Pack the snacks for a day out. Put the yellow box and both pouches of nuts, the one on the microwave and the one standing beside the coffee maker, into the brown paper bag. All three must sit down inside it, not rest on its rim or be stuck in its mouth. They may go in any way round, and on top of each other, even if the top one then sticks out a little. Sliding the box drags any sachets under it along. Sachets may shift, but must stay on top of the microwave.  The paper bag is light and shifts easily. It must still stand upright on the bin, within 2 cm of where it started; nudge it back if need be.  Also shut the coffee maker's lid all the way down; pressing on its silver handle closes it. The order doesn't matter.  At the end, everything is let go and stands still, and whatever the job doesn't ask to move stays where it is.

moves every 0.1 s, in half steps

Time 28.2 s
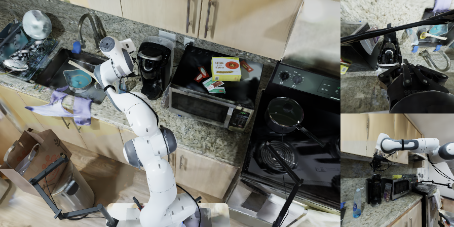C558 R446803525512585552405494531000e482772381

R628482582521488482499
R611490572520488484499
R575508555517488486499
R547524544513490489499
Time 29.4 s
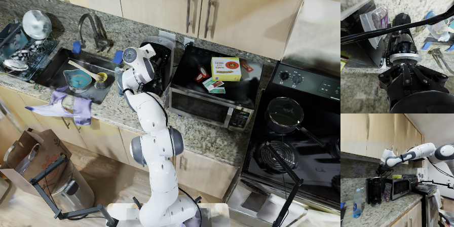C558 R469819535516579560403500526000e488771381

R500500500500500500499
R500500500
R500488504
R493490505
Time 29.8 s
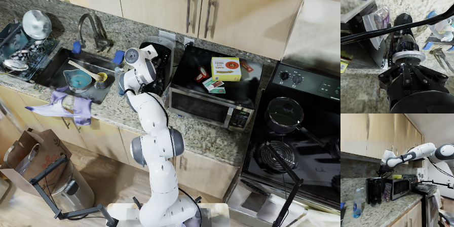C558 R471820535517579559404500527000e488770380

R485494503
R482496504
R480496503
R480496503
R482496504
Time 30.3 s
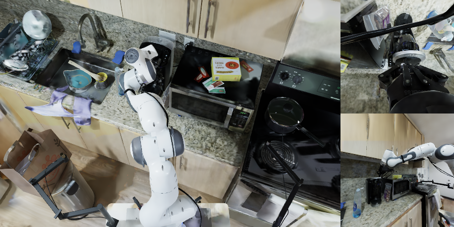C558 R470819535516579559404500527000e488770380

R484496505
R491498504
R497500505
R502502505
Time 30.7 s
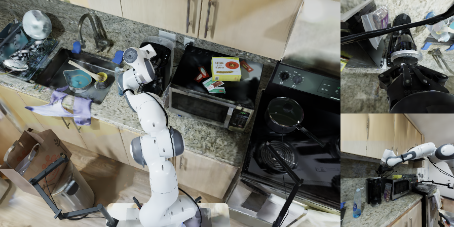C558 R469819534516579560403500525000e488770380

R502504505
R502504505
R490498490503500499514
R478492474505500498505
R475500470506500497496
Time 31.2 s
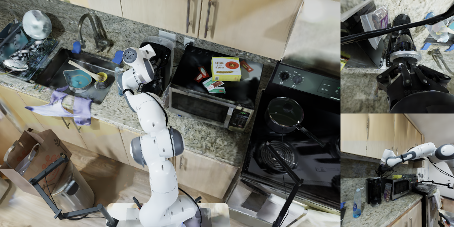C558 R467819534516579560403501524007e488770380

R479510468506500497488
R490524469507502499500
R498534474506502501500
R504540477506504501500
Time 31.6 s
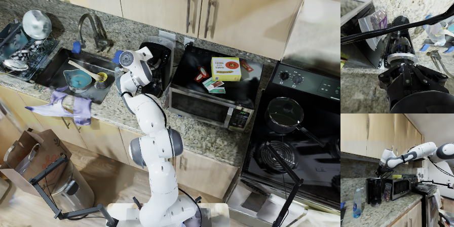C558 R465822532516578560403502523000e487769379

R504546477506504501500
R504536480506504501500
R502534480506502501500
R503530481506502501500
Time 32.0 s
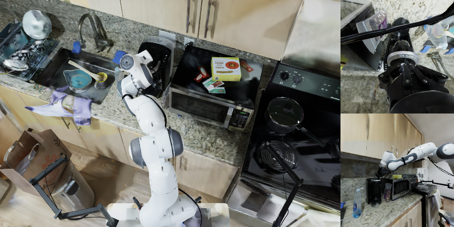C558 R464827532516578560403502523000e487769379

R503528481506504501500
R503522481505504503500
R503526481
R503532481
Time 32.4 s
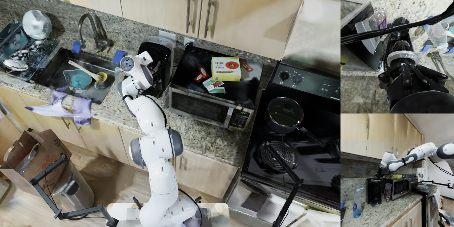C558 R464827532516577561403501523000e488769379

R503538481
R502544480
R502544480
R502544480
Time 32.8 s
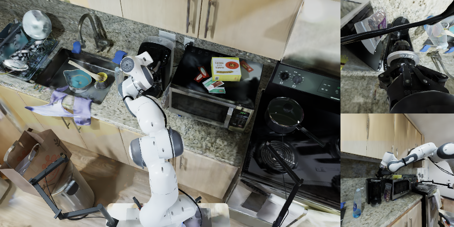C558 R464827532516577562403501523000e488769378

R502544480
R502544480
R502544480
R502544480
R502544480
R502544480
R502554476
R501560473
R501566473
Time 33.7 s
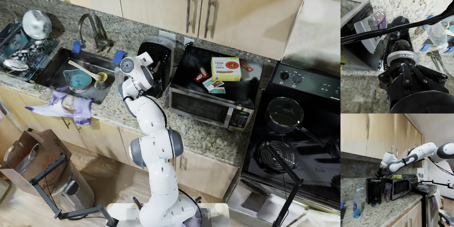C558 R464827532516576563403501523000e488769378

R501568473
R500572470
R499578468
R500584466495504502500
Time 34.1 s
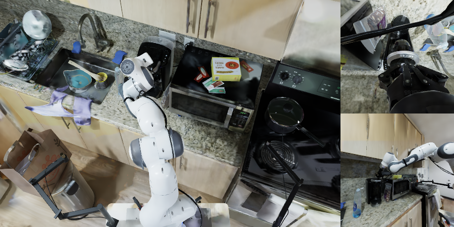C558 R464827532516575564403500523000e488768378

R499590465495504502500
R499590465493504501500
R499590465493504501500
R499590465492504502500
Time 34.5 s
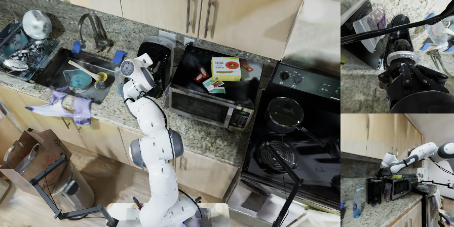C558 R464827532516574565403501523000e488768377

R499590465490506501500
R499590465490506501500
R499590465490506501500
R499590465490506501500
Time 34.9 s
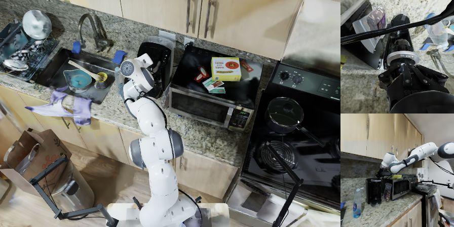C558 R464827532516574566403501523000e488768377

R499590465489504503500
R499590465489504503500
R500560466489504503500
R501530469489504503500
R502502467489504503500
R504476468490504501500
R504468455493504501500
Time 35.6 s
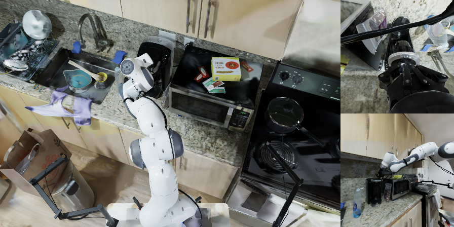C558 R465826530517576563403501525000e488767376

R503462445500504500500
R504476409504508500500
R508496374508512498500
R522524357514516496514
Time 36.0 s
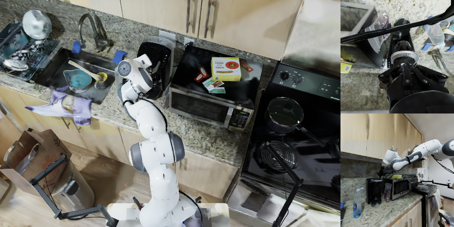C558 R465822525519575564404502527000e489764371

R531544348517518498500
R547576364522520498509
R558600381526520498500
R571636404529520498508
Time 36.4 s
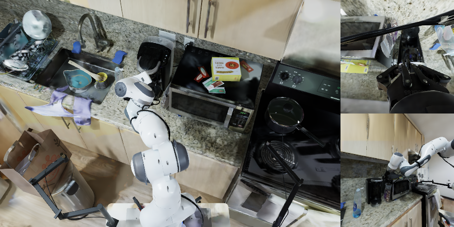C558 R472829510532567567408506538011e492759359

R577660419531520497511
R569660433530518498516
R560650441527514501508
R541618454520512502511
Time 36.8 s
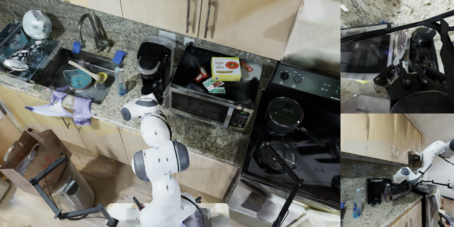C558 R485850502543553573413505549030e493759360

R529588464517510502500
R509552471511506504500
R497530476507500504500
R493516476504498505500
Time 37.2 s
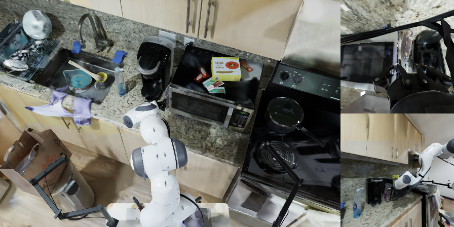C558 R490860500548548573415503553034e491761364

R493510476
R493512476
R493512476
R493510476
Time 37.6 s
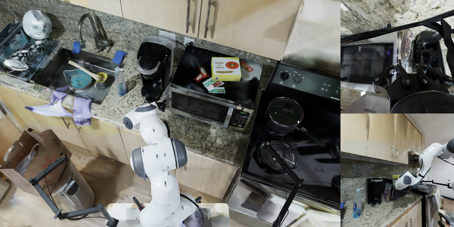C558 R489861499547548574415502553034e491761364

R495506479
R498498487
R499496493
R499496497
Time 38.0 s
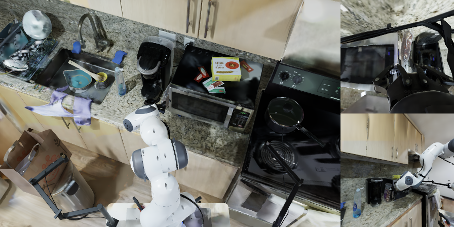C558 R489861497546548574415501553034e491760362

hold
R498502504
R498504504
R498504504
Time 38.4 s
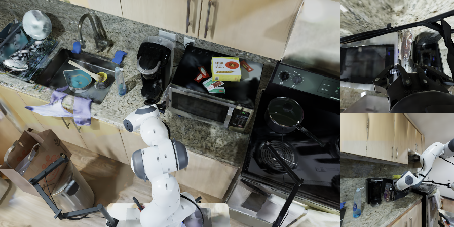C558 R489861497546548575415500552034e492760362

R498504504
R500504504
R500502504
R500502504
R500502504
R500502504
R500502504
R500502504
R500502504
R500502504
R500500504
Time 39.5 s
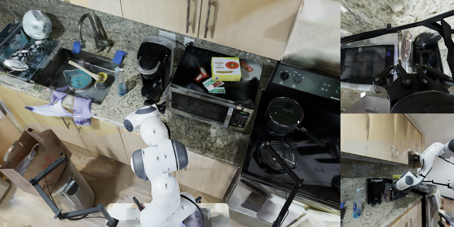C558 R489862497546549575415500552034e492760362

R500500504
hold
hold
hold
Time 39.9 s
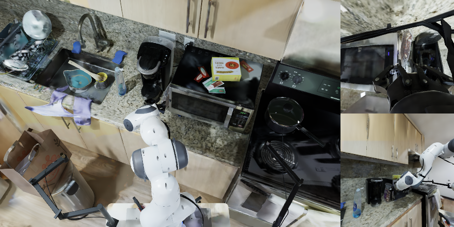C558 R489862497546548575415500552034e491760363

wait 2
R511512522505508496500
R519526545510514494500
R526534565512520491500
R527538576515522490500
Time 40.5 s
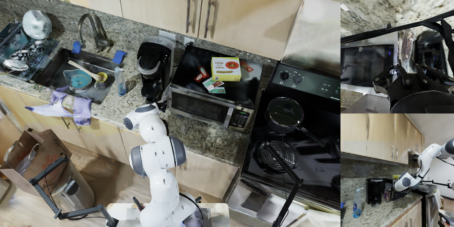C558 R491863501549546574416501555034e490762366

R524532577514520492500
R522522576513518493500
R518512555511514497500
R512502536510512499500
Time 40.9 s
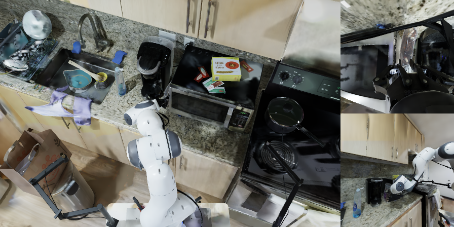C558 R494868512555541573420502560034e485768377

R500488521503508504500
R491476513498506508500
R487466511492502511500
R483456511486498513500
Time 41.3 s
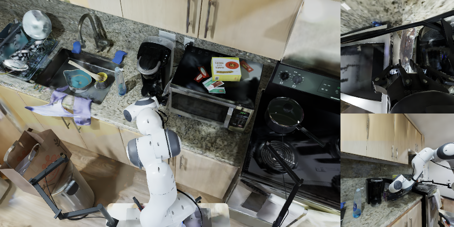C558 R493866515555543572420501561034e485769378

R488448509481496514500
R494442506480496516500
R500440504478496515495
R502442501478494515495
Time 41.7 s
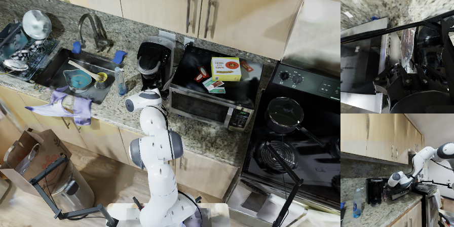C558 R493860518550553569419501559033e488768377

R500448500478494515495
R503450499479496514500
R500464496484496512491
R496478491489498508492
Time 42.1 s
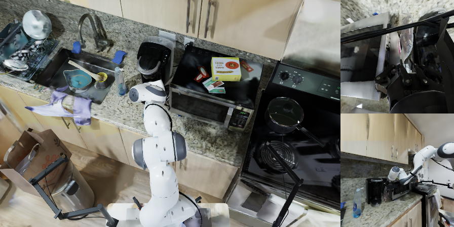C558 R494852520544562565417500556022e491766375

R500500500500500500494
R500500500500500500500
hold
hold
